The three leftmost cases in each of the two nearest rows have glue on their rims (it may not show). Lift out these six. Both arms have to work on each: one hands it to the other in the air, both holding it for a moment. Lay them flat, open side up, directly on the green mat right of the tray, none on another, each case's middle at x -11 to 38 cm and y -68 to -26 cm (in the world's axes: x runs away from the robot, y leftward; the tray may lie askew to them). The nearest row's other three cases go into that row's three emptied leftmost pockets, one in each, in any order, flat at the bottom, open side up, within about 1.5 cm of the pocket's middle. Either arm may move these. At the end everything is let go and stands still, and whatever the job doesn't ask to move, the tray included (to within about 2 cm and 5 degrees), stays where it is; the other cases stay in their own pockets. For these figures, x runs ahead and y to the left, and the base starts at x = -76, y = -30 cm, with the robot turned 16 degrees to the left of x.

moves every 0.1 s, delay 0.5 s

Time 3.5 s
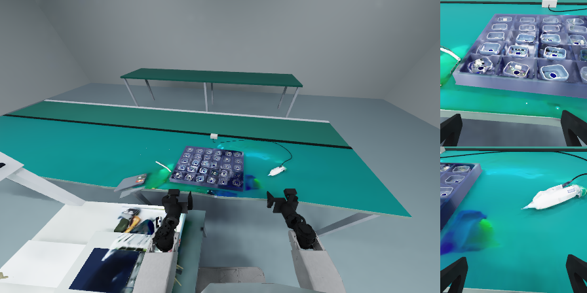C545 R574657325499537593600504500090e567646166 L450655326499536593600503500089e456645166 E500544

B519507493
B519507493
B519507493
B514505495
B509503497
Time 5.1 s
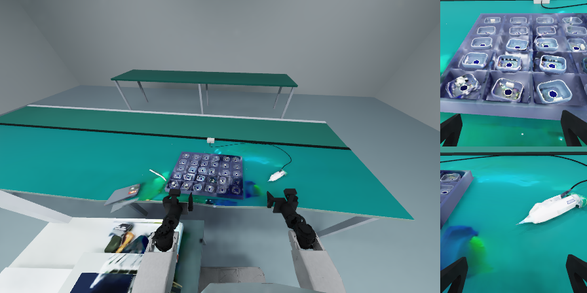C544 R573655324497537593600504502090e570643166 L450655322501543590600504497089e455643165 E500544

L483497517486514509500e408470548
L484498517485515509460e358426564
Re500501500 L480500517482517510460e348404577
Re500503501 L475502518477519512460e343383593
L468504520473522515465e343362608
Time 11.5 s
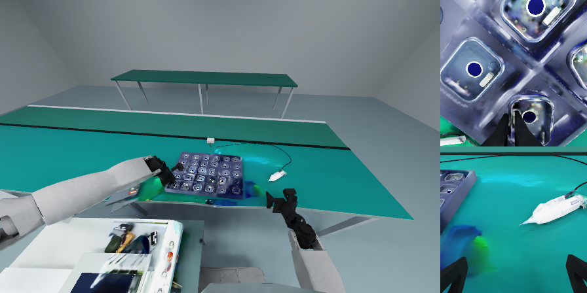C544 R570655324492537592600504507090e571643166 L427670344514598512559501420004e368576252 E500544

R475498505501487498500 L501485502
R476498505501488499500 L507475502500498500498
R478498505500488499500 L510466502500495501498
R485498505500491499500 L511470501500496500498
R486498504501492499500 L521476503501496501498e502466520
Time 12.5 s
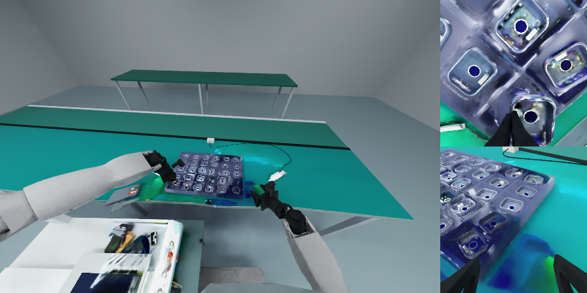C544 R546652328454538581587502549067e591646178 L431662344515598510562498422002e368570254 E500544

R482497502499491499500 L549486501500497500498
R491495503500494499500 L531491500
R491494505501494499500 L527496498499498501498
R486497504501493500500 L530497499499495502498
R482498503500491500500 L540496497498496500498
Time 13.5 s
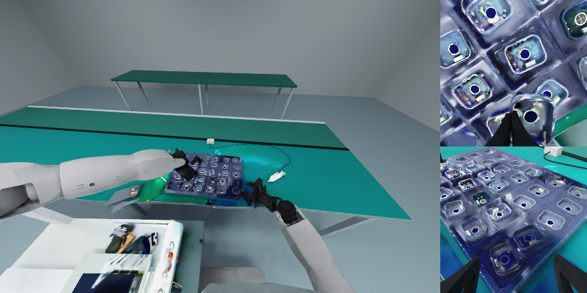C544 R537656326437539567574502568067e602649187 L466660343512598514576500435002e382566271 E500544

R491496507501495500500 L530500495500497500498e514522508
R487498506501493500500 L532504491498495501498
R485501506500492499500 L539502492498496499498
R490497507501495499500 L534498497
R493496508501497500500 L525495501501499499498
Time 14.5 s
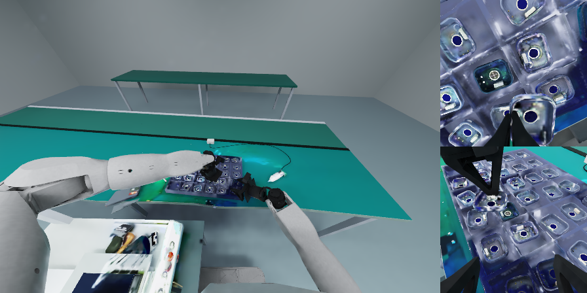C544 R524655331424539552557501582067e605650203 L497659340511599513583499444002e398576285 E500544

R496498503 L510496502
R496499502500498500500 L509496502500498500498
R495500502 L509496502
R496499503 L509496502
R497498501 L506496502
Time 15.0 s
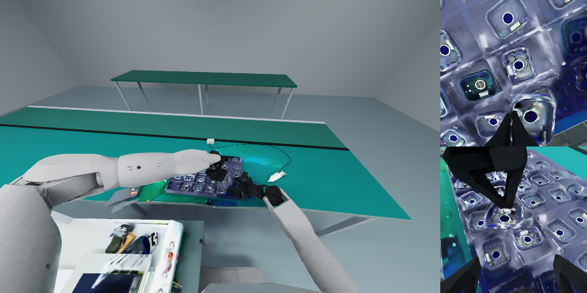C544 R521656332422540549553501585067e605650207 L503658340510599514585499447002e403577289 E500544

R498499500 L504496502
L501496503
L501496503
L501496503
L501497503
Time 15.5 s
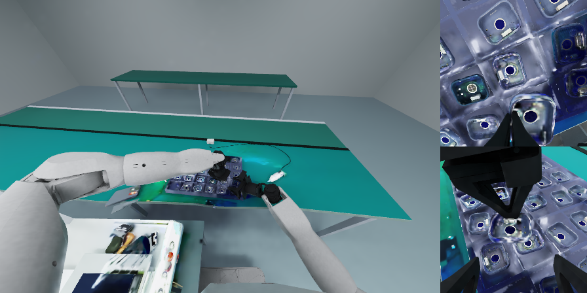C544 R520656333421540547552501586067e605650209 L507658340509599514586499449002e406577291 E500544

L501497502
L501498501
hold
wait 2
R493499503500498500500
R487498506
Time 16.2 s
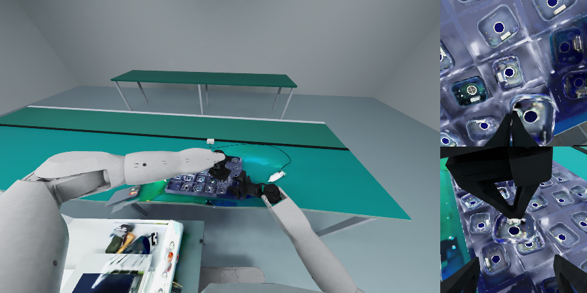C544 R519656333421540547552501586067e605651209 L507658341509599514586500449002e406577291 E500544

R487497508501498500500
R489497507
R492498506
R494499505499499500500
R493498504
R494499504
R494499503
R496500502500499500475
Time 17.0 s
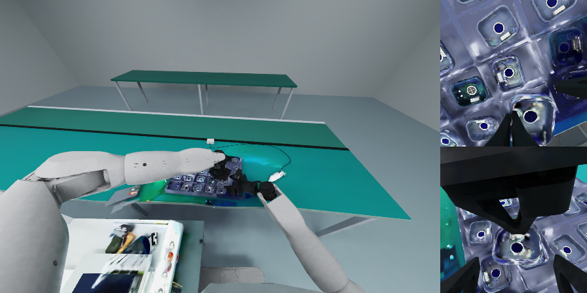C544 R514656336420540545549500587067e602651213 L507658341509599514586500449002e406577291 E500544

R498500502500500500475
R500499502500500500487
R500499500500500500494
R500499500500500500494
R500499499500500500494
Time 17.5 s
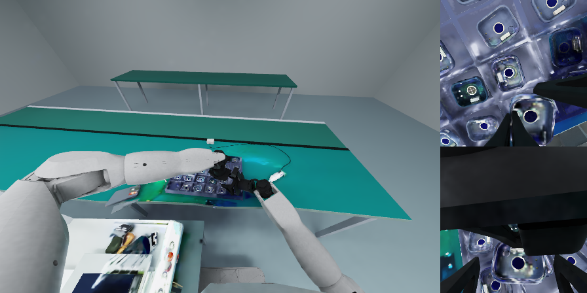C544 R511656337419539544548501588061e600651216 L507658341509599514586500449002e406577291 E500544

R500499499500500500504 L500498500500500500523
L500498499500500500523
R507507502500503500500 L495492499500499499518
R513514504500506500500 L490486499
R523513507499512500500 L481486499500498500500
R531510508499517500500 L472490500501497501500
R532505508499519500500 L465498498500497501490
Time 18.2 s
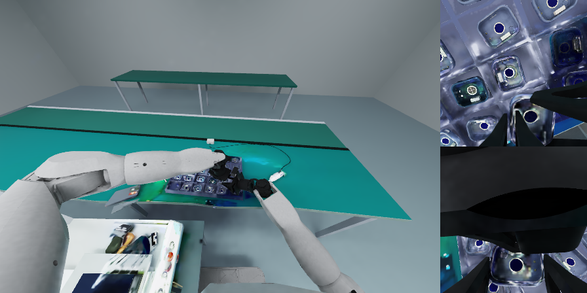C544 R511656338419540544548500588048e600651216 L507658341509599514586500449015e406577291 E500544

R529503505499518500500 L462503497500497500490
R529503506499518501500 L459506497499496500494
R531503507499519501500 L458507496499496501500
R531503507499519500500 L459507495499497501500
R529502507499519500500 L460507494499497500500
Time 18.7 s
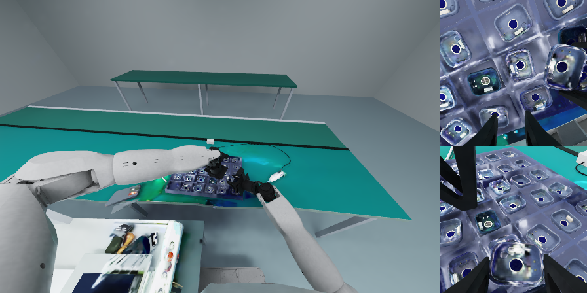C544 R521660343430539559564499577048e597652210 L501653341510598516587499451023e401574288 E500544

R529502508499519501500 L460507494499497500500
R530502508500519501500 L458507494499496501500e478505471
R530502507500519501500 L459507494499496501500e480506471
R530503507499519501500 L460510491498496500500
R530504508499519501500 L460512491498497501500
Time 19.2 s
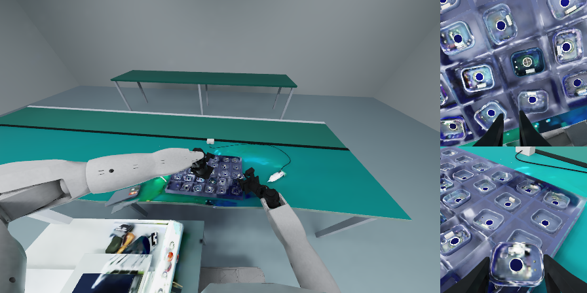C544 R537662347453540579586499551048e588654200 L483654341509598517590499456014e389573278 E500544

R529506509500519501500 L460509494499497501500
R525515507500518500500 L466513495499497500500
R519519505500517500500e484498503 L471517495499497501500
R510515503499511501500e497499503 L480515496e495508488
R505513502499504500500 L490513495e498510492
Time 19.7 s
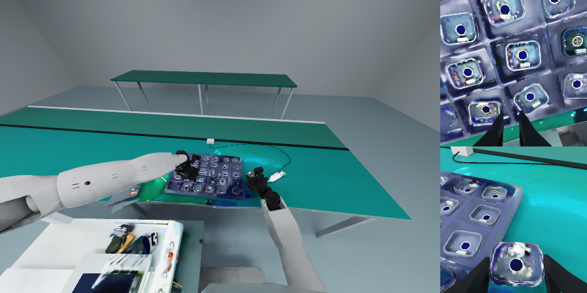C544 R553663352483539590598499519048e574655196 L465657341508598518592499461014e380574266 E500544

R504512502 L495514495
R504511501501502500500 L495516493
R503511499e513500500 L496511497499499500500
R503509499e516500501 L498508498
R503507500500500498500 L498507498
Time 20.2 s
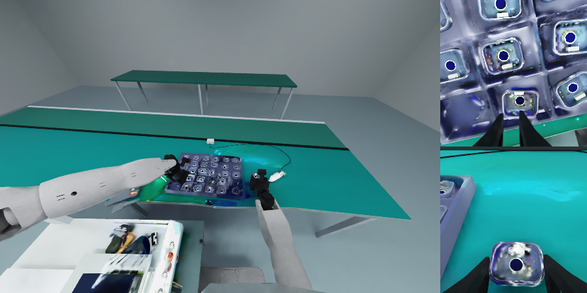C544 R562671354506541591600500493048e564654196 L453662340507598519594500465014e375574258 E500544

R506507501 L498508497
R503507501499502500500 L498508497
R502509499e509500502 L498508497
R502508499e510499501 L499505498
R503506499 L500503498
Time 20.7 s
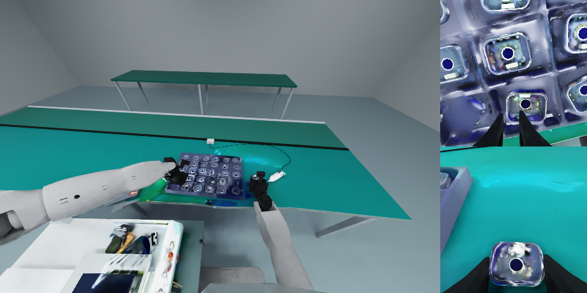C544 R563676354508540591600501491048e567655196 L451666340507598518594500465014e375576257 E500544

R503505498 L500501498
R502505498 L500501498
R502505498 L500501498
R502505498 L500501498
R502504498 L500501498
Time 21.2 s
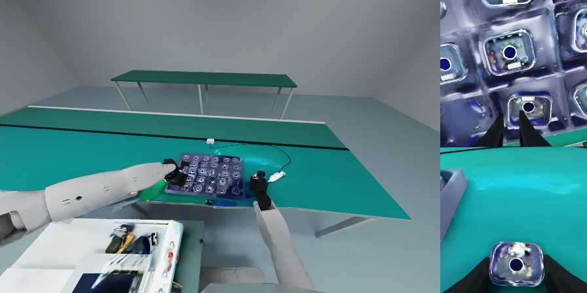C544 R563676356510538592599500489048e569655198 L450668339507598518594500465014e375577257 E500544

R501504498
R501504498
R501504498
R501503498
R501503498 L500500499
R501504498 L500501499
R501504498 L500504499
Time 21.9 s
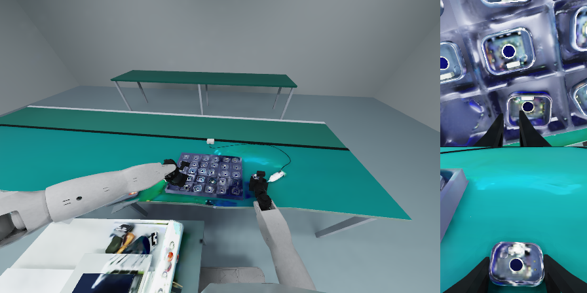C544 R563676356510538592599500490048e570655198 L450669339507598517594500465014e375577257 E500544

R501503498 L500506500
R501503498 L500506500
R502504498 L500506500
R501504498 L500507500
R501504498 L499506501e502507499
R501504498 L499506500e502507498
R501504498 L499508499
R501503498 L499508498
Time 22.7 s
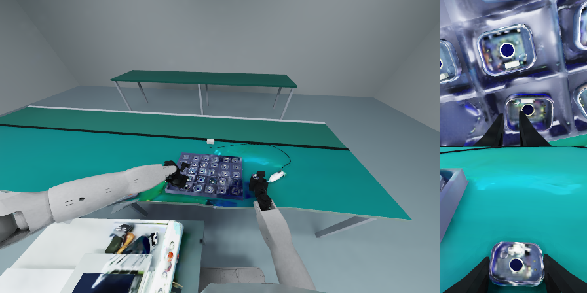C544 R563676356510538592599500490048e570655198 L451671338507598517594500465014e376578257 E500544

R501503498 L500503500
R501503498
R501504498
R501503498
R501503498
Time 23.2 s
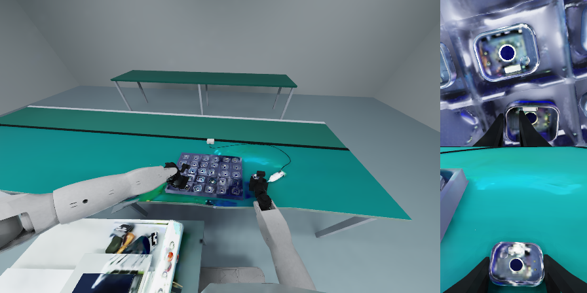C544 R563676356510538592599500490048e570655198 L450675339507598518594500466014e376581257 E500544

R502504498
R501503498
R501503498
R501503498499500500514 L499499500499501500486
R501502498499500500513 L498500500499501500486
R500485499500497500509 L499499502500501500495
R497469500500493500500 L500498503
R498469501501494500500e518499501 L499498503
R495464499504490499500 L499495503
R487463495503483499500 L500490503
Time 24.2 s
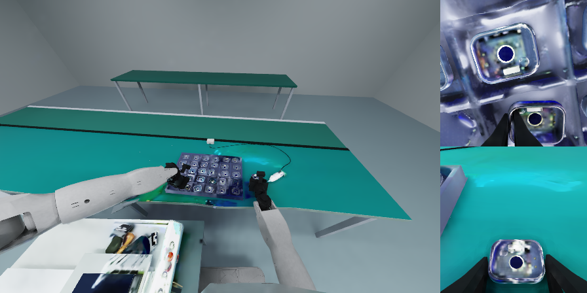C544 R564677355510539591599500489055e571655197 L451675339507598517594499465005e377581257 E500544

R481464489503480499500 L499486502
R481468485503480499500 L499483502
R476477483502481500500 L505472503
R475481482502482500500 L508463503500502500496
R483484489503487499500 L508468503
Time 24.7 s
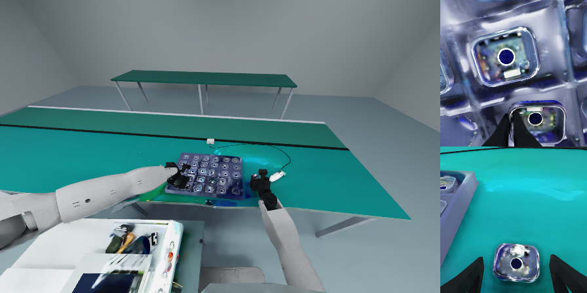C544 R562670353498542591600501502060e578655197 L451675339507598517593499464005e377581258 E500544

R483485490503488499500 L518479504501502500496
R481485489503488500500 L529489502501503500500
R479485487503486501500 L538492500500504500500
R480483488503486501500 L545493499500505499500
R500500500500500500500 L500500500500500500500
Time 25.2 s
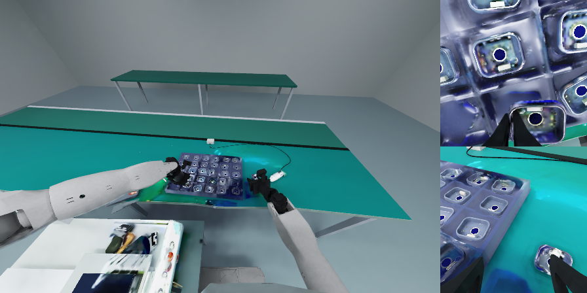C544 R552661345470542586594501533060e596652195 L453666340508599515593499463002e377579259 E500544

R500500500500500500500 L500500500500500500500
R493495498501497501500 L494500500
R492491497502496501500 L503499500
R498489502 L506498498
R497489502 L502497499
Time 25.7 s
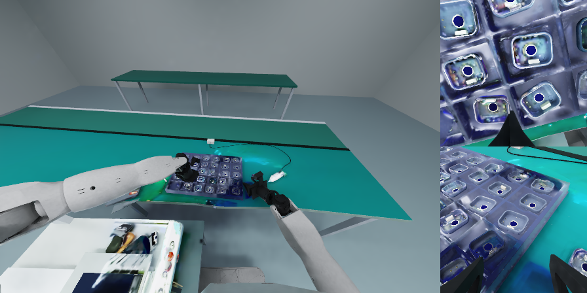C544 R545660339454542578587501550060e605650195 L466661340508599515591499459000e381579265 E500544

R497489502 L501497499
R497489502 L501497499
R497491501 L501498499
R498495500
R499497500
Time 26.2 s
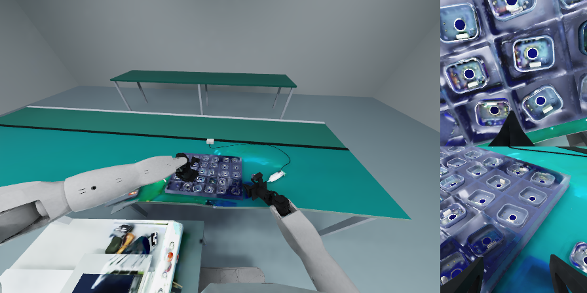C544 R545663339454544577586503550060e605650194 L464662341506599516592501460000e381579265 E500544

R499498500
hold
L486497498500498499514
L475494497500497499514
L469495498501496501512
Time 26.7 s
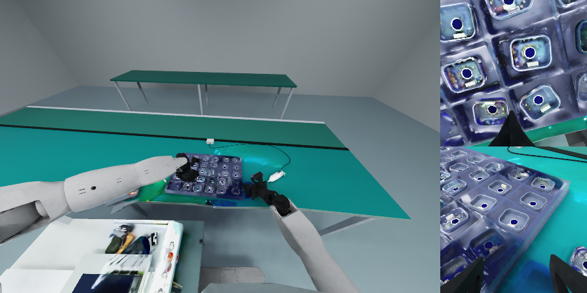C544 R544661339453542578586502551060e605650194 L465662341507599515591500460000e381579265 E500544

L476503501501496501500
L487511501
L495513500
L495512500
L496510499
L496508501500499500500
